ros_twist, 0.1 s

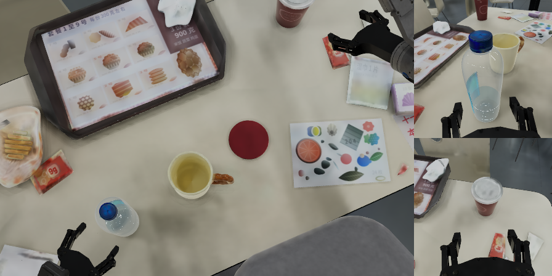R 464 -330 215, 78 21 -58, 27 -96 2, 72. L 264 265 123, 55 -76 -35, -81 -58 0, 71. Camera 131 93 1134, 24 -9 -97, -36 -93 0

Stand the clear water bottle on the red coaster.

right_twist: {linear: {x: 0.000, y: 0.000, z: 0.000}, angular: {x: 0.00, y: 0.00, z: 0.00}}
right_gripper: {position: 0.072}
left_twist: {linear: {x: 0.045, y: -0.064, z: -0.025}, angular: {x: 0.00, y: 0.00, z: 0.00}}
left_gripper: {position: 0.072}
